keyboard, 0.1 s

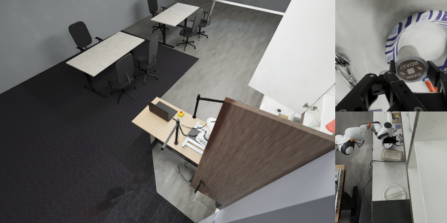R 1327 1795 1051, 21 97 15, -77 7 64, 50. Camera 1880, 0 78 62, 100 0 0

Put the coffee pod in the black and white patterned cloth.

> x40
